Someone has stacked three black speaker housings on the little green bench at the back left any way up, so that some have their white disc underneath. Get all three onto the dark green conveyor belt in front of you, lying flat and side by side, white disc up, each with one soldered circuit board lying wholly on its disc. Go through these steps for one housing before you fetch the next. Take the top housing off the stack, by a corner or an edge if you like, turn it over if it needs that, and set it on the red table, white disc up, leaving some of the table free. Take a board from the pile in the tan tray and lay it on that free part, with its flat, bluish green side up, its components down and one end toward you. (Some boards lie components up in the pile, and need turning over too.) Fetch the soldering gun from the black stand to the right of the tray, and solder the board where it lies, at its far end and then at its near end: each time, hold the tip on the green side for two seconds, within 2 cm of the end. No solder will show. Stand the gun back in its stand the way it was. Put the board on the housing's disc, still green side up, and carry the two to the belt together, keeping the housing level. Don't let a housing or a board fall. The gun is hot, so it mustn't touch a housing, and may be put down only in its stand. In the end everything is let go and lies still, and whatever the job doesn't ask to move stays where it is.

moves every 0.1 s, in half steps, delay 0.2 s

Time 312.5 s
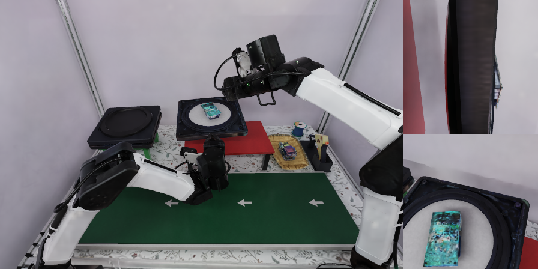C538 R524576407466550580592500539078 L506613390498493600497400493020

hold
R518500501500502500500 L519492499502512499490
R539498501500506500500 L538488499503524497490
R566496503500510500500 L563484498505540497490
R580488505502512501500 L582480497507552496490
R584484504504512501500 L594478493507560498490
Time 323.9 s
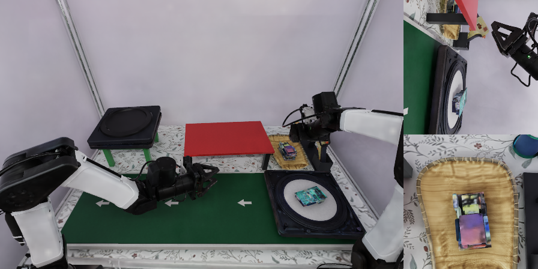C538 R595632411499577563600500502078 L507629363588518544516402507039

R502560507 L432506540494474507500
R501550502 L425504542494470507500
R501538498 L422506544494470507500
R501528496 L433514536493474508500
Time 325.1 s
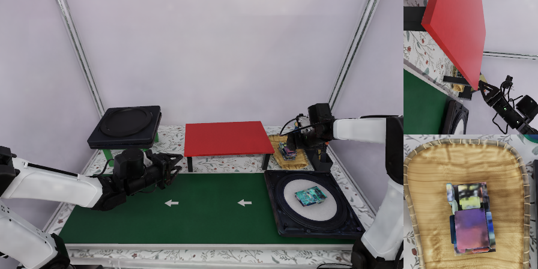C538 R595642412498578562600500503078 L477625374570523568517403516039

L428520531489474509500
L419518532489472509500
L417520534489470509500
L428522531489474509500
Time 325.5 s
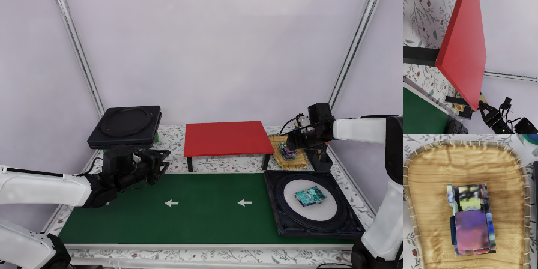C538 R595642412498578562600500503078 L467623378562525575516403519039

L419520532489472507500
L416520531487472509500
L427520526488474507500
L422516529488474507500
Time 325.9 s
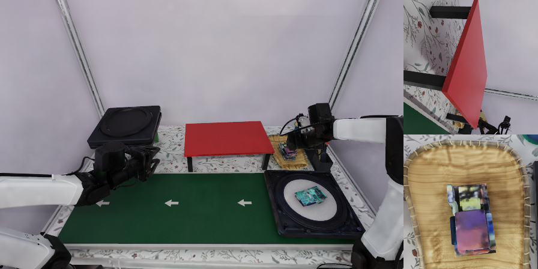C538 R595642412498578562600500503078 L457623382553528580515404523039

L421518528488474507500
L429520527488476507500
L425514528488476507500
L423512527488476505500
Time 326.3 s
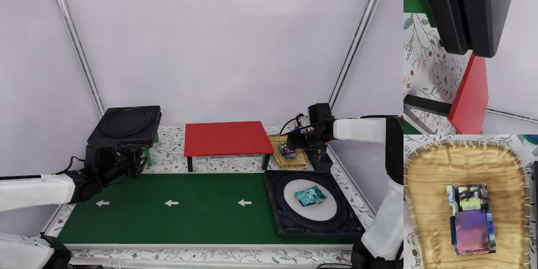C538 R595642412498578562600500503078 L446623385543531585513405528039

L434510526490478505500
L429502529491476503500
L428498531491476503500
L435494531493478502500
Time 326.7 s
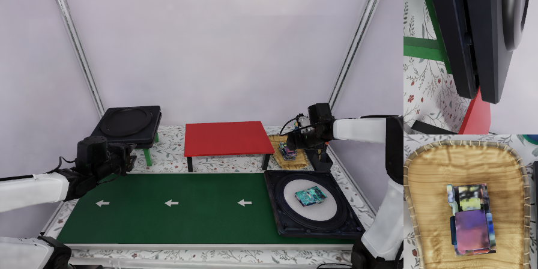C538 R595642412498578562600500503078 L436624388533535588512406533039

L433486534495478503500
L442484533496480501500
L445482531496482501500
L454486536496480501500
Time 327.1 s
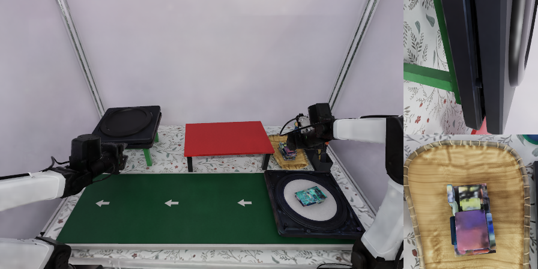C538 R595642412498578562600500503078 L426625391523538589509408537039

L466494538496480501500
L471500539496480501500
L470502537496480501500
L471498535499480502500
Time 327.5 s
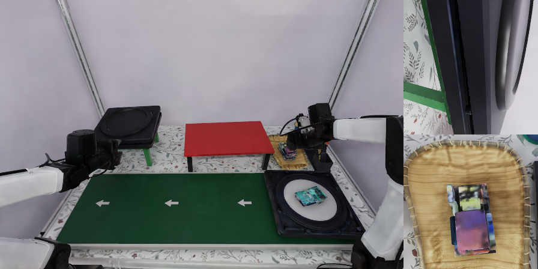C538 R595642412498578562600500503078 L421624394518539590507408539039

L473490536501480502500
L474490538502480501500
L475486541504478501500
L475486541504478499500
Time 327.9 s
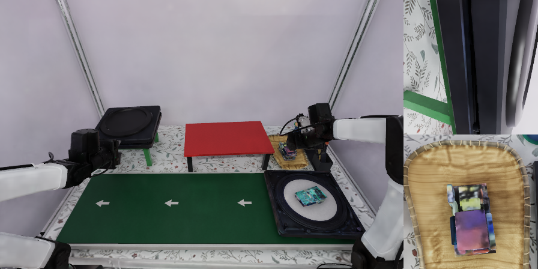C538 R595642412498578562600500503078 L419626396513542590506409542039

L477484535506482500500
L483482530506486500500
L484480525506488500500
L487480523506488500500
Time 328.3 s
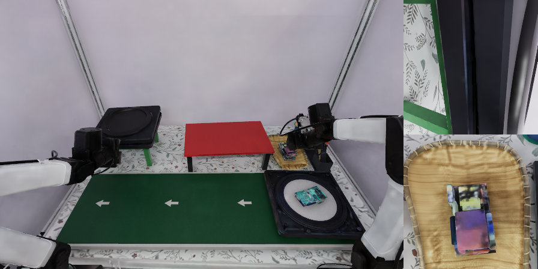C538 R595642412498578562600500503078 L418627398508543590504410542039

L487482523504490501500
L487482523504490501500
L490484520504492501500
L491492510502494501500
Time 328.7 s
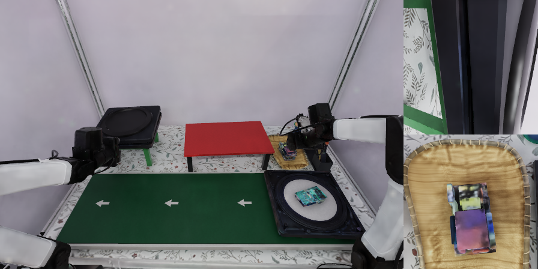C538 R595642412498578562600500503078 L417626400506542591503409541039

L493500504
L496502501
hold
hold
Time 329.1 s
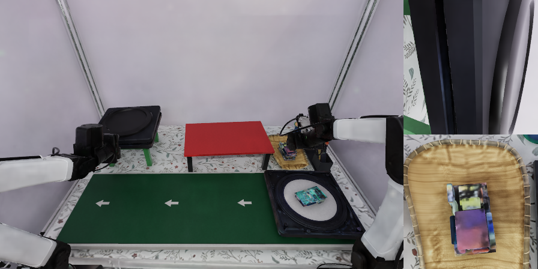C538 R595642412498578562600500503078 L416625401504540591502408540039

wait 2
L501504502
L502508507
L502512509
L503512511
L502512507
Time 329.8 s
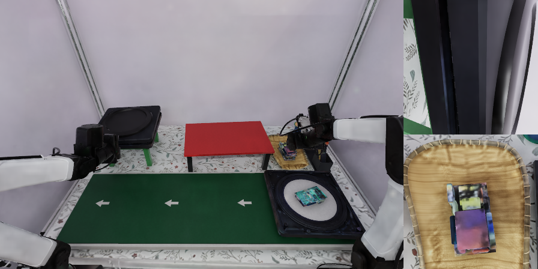C538 R595642412498578562600500503078 L416626402503541591502409541039

L503514505
L504512501
L502518499
L502526494
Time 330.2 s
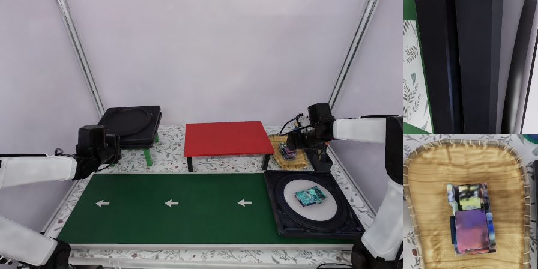C538 R595642412498578562600500503078 L416627404503540591501409540039

L502530492
L502530492
L501530490
L502530488
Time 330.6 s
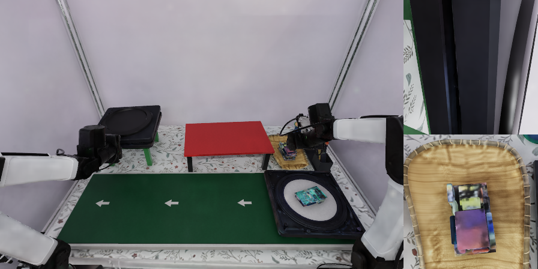C538 R595642412498578562600500503078 L416627404503538592501408538039

L500530487494502500500
L500532485494502500500
L500532485493502502500
L502528488493502502500
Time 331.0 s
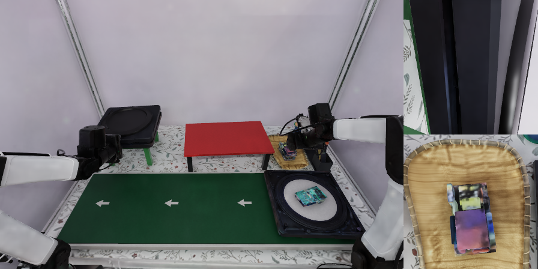C538 R595642412498578562600500503078 L416627405503538593501407538039

L501520490
L500518492494502500500
L500518492493502502500
L502516492493502502500
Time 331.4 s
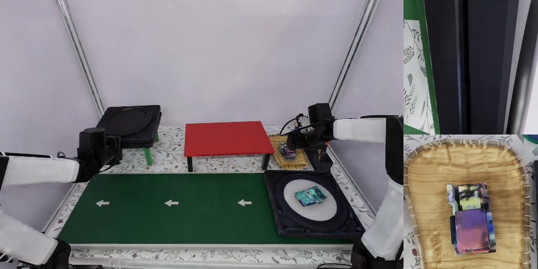C538 R595642412498578562600500503078 L416629404503537593501407537039

L500516494493500502500
L500514494493500502500
L500514494493500502500
L500514494494500500500
L500514494
L500514494
L500514494
L500514494
L500514494
L500512494
L499512496
L501510496
L501510496
L499510496
L499510496
L499510496
L501510496
L499510496
L499510496
L499510498
L499510498
L499508498504500501495
L499508496510500503495
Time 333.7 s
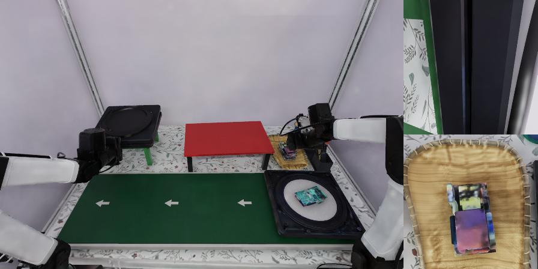C538 R595642412498578562600500503078 L416629404503538593500407538039

L499508496516500503494
L499510498518500503500
L498510499520500504500
L498510499520500504500
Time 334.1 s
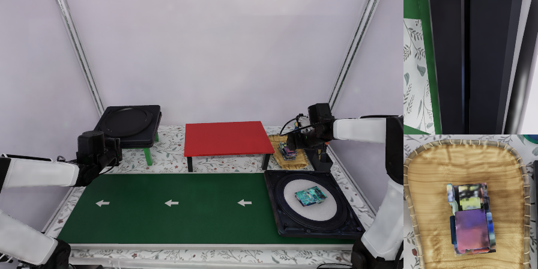C538 R595642412498578562600500503078 L416629403504533594499405533035

L498508499519500506500
L497508497519498506495
L499508498519498508494
L497508497521498508495
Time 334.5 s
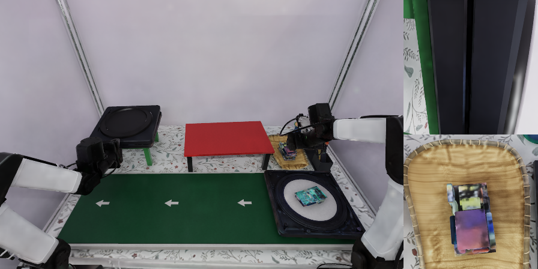C538 R595642412498578562600500503078 L416629403504522597498403522034

L497510497521498508500
L497510497521498508500
L497508497519498508500
L499508498519498508500
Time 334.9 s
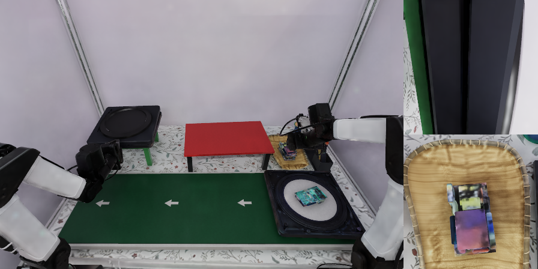C538 R595642412498578562600500503078 L416629403504511599498401511030

L499508498512498508500
L499508498507498506500
L498508499502498507500
L498508499500498506500
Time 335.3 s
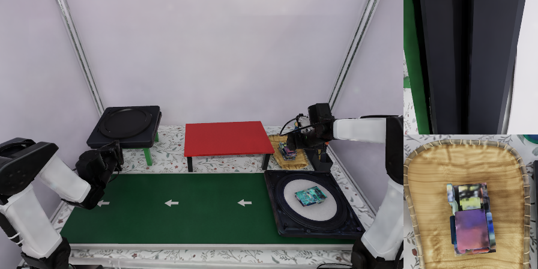C538 R595642412498578562600500503078 L415629402504502600498400502030

L498508499500498506500
L498508499500498506500
L498510499498498506500
L498508499498498506500
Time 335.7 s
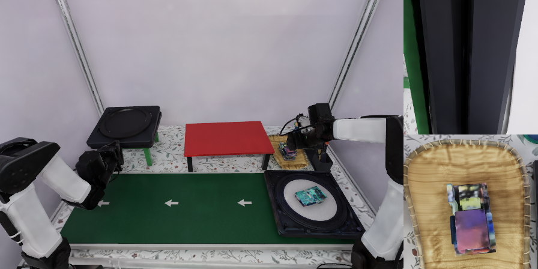C538 R595642412498578562600500503078 L415629402504501600498400501030

L498510499498498508500
L498510499498498506500
L498510499498498506500
L498510499498498508500
L498508499498498508500
L498510499498498508470
L498510499498498506470
L498518499496498507479
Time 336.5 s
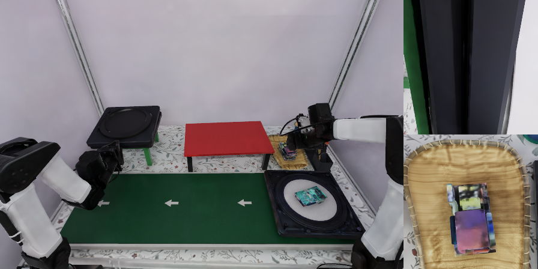C538 R595642412498578562600500503078 L415628402504500600498400500025

L498516499496498507479
L498516499496498507479
L498504499498498508490
L498492499500498506490
L498480499502498507490
L498470499504498507490
L500458500508498507490
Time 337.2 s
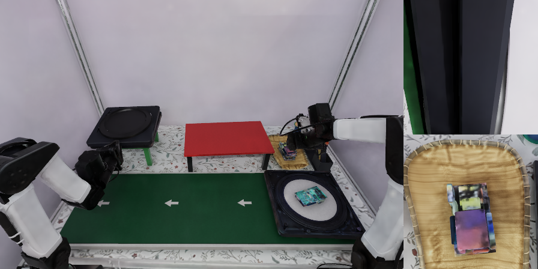C538 R595642412498578562600500503078 L415628402504500600498400500021

L499448502513498506490
L501438504515498505490
L503428505519498506490
L502418507519498506490
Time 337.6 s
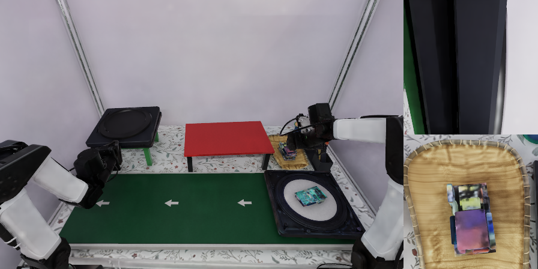C538 R595642412498578562600500503078 L415627402503503600499400503021

L502408509521498506490
L503398511523500507490
L504388514525500507490
L504380514527500506490
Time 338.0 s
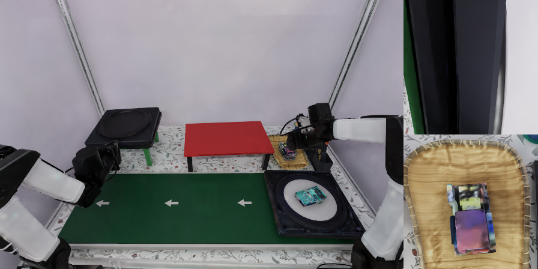C538 R595642412498578562600500503078 L415626400503507600498400507021

L504374516529500507490
L504368514532498505490
L504360516534498506490
L504364516536500505490
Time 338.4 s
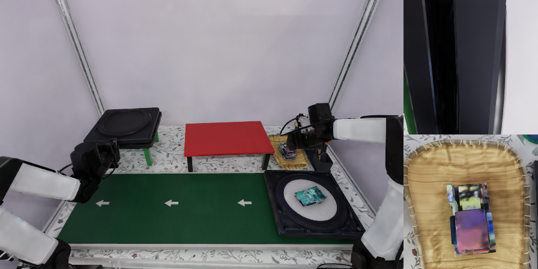C538 R595642412498578562600500503078 L415623400503511599499401511021

L504370514539500503490
L506376514541500504490
L504378514541500502490
L506378516541500502490
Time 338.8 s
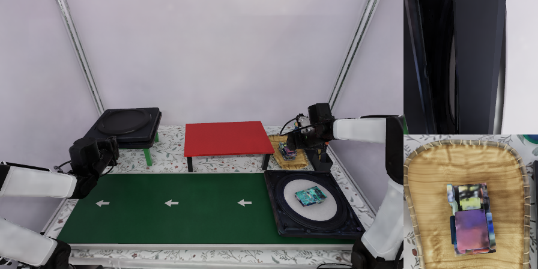C538 R595642412498578562600500503078 L415621400503514599500401514021

L506378514541500502490
L506380514541500502490
L505384512542500500490
L502390509541500496490
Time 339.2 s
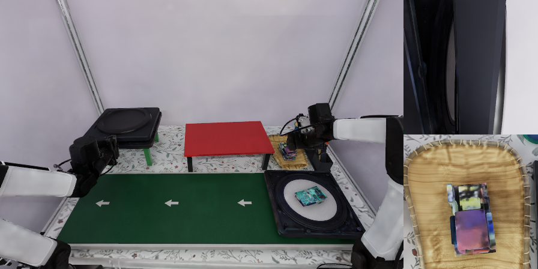C538 R595642412498578562600500503078 L415620401503514599502401514021

L500396506541500489490
L501400504539500487490
L501402504540498485490
L501404504540498485490
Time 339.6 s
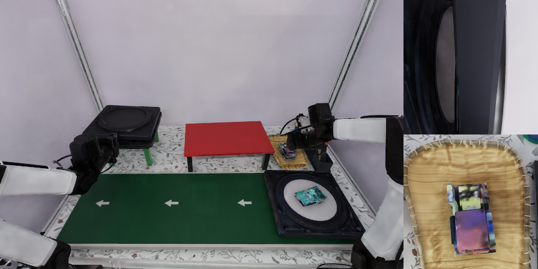C538 R595642412498578562600500503078 L415619402503514599508401514021

L499406504538498484490
L498412501538498484490
L498420501536498486490
L498430501531500486490
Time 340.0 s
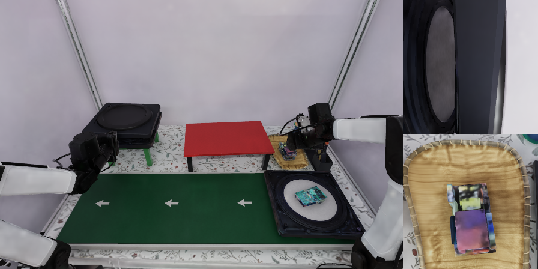C538 R595642412498578562600500503078 L416616402503512599507401511021

L498442501526500489490
L500454500521500492490
L502462501518502495490
L502470501514502496490
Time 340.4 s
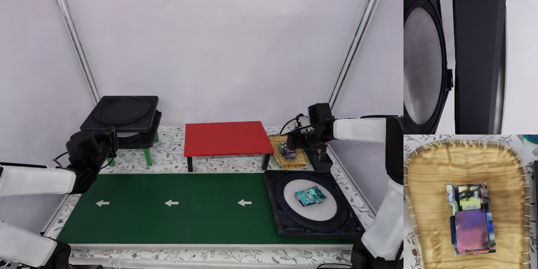C538 R595642412498578562600500503078 L416611402503504600504400504021

L500480500509500498490
L502492499
hold
hold
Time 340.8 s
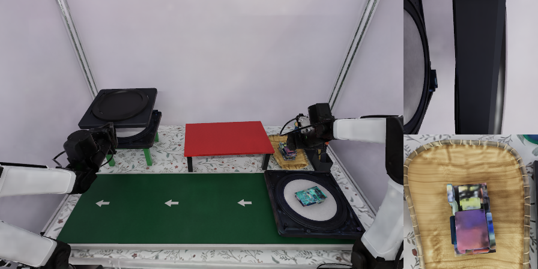C538 R595642412498578562600500503078 L416607402503497600501400497021

hold
L518492497
L537482496499500504490
L563478492
L578480490496500507490
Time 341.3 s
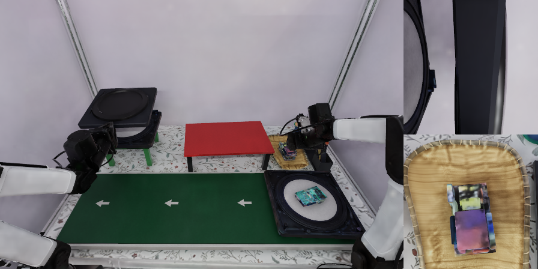C538 R595642412498578562600500503078 L416606402502496600501400496021

L579492486495496511490
L574506489490492514490
L569516492487490517490
L568526497484488518490
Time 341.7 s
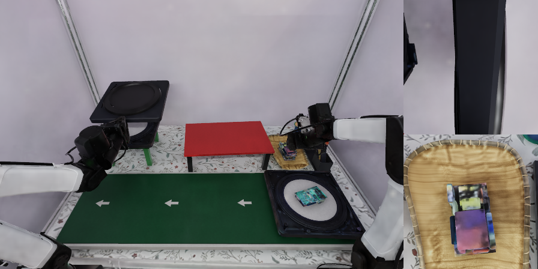C538 R595642412498578562600500503078 L431599400507491599499400491021

L570536498483488522490
L574542497482490524490
L576542496482490524490
L576538496482492524490
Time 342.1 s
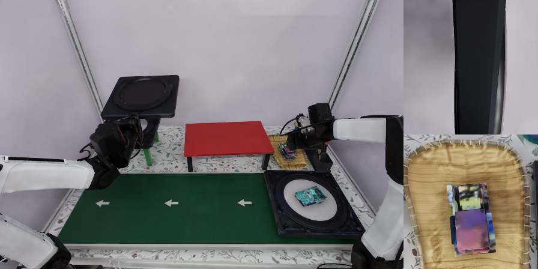C538 R595642412498578562600500503078 L443595398505490599500401490021

L578534496482492524490
L578536496484492526490
L581540495483492530490
L583548496482492532490
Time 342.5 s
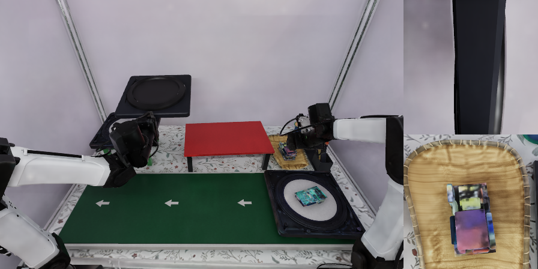C538 R595642412498578562600500503078 L456592396504490599501400490021

L583550494481494536490
L583548494482494540490
L585550494481494549490
L587550495481494555490
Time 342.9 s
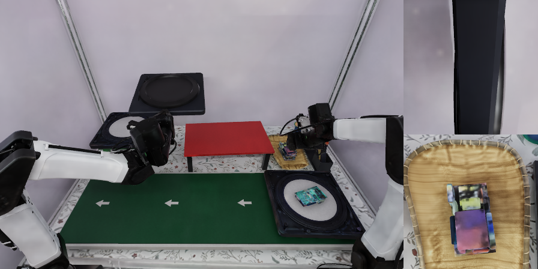C538 R595642412498578562600500503078 L470590395502490600503401490021

L590554493481494563490
L590556493481494570490
L590558491480494573490
L592558492481494578490
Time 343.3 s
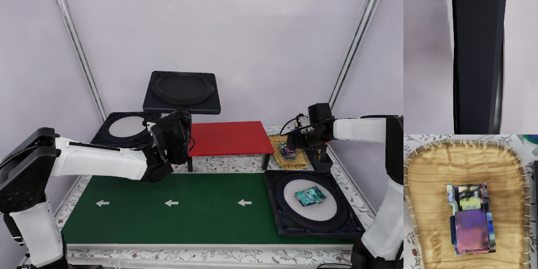C538 R595642412498578562600500503078 L483587393500491600511401491021

L592560492480496580490
L592560492482496580490
L583564494483498578490
L576564496483498576490
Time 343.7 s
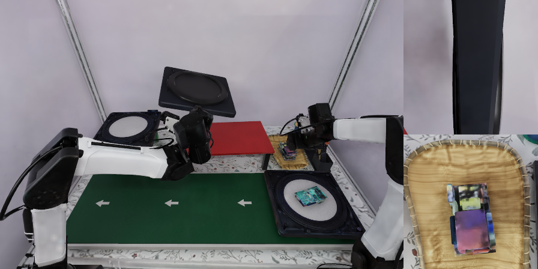C538 R595642412498578562600500503078 L496585391499492600528404493020

L552568499481496613490
L533568502481494649490
L520568504480492680490
L515566505481492695490
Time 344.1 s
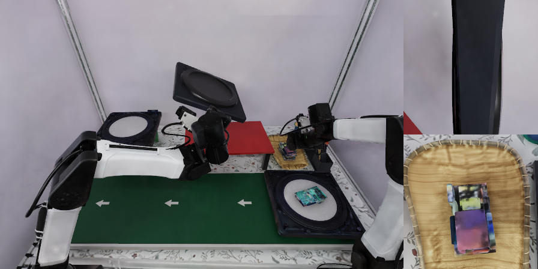C538 R595642412498578562600500503078 L506585389498493600549413495020

L517564505482494701490
L517564505480494705490
L520564504480494705490
L520564504480494707490
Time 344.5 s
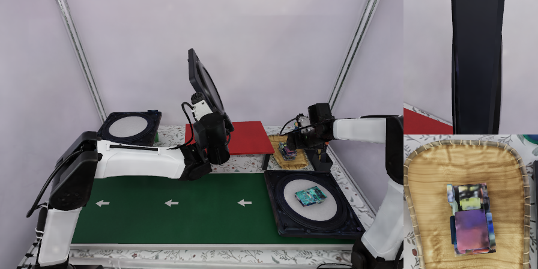C538 R595642412498578562600500503078 L506584389496495600594465502020

L519564506480494707490
L517564505480494707490
L519564506480494707490
L520564504480494705490
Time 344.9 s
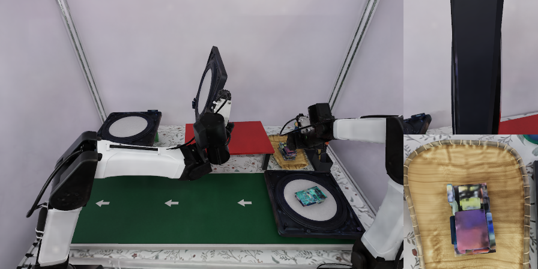C538 R595642412498578562600500503078 L507584389494496600591541507020

L520582504482498666490
L517600505483500626490
L517622505485500593490
L518642503485502577490
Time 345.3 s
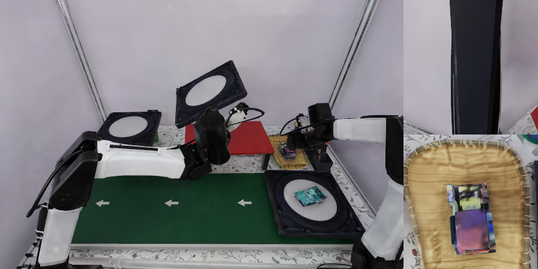C538 R595642412498578562600500503078 L507585389492495600541591508020

L518656503485502571490
L514658502486502567490
L510648501487502557490
L508638500488504547490
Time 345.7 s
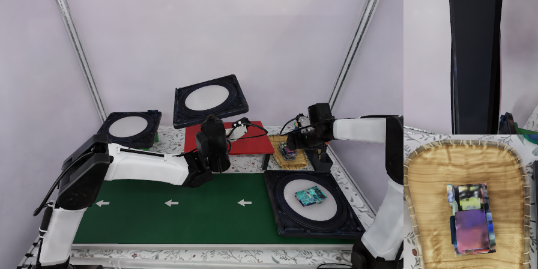C538 R595642412498578562600500503078 L508595390492495600519598507020

L506630500489504536490
L506628500488504532490
L505628497488504532490
L505628497488504532490
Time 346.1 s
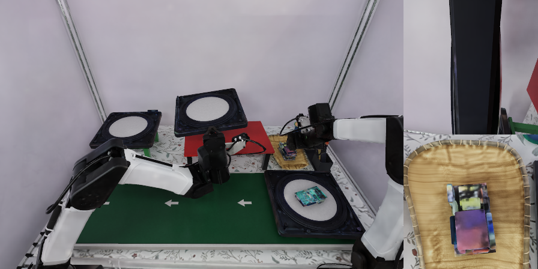C538 R595642412498578562600500503078 L508607390492494599511599506020

L503622497488504532490
L503616497488504532490
L503610497488504532490
L501606496488504532490
